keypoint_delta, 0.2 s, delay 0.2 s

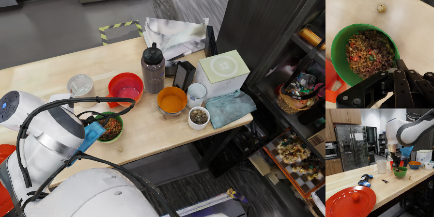R -242 692 248, 20 97 16, -70 25 -67, 1. Camera 773, 1 89 46, 100 -1 0

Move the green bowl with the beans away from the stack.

R491519506496501501502499508
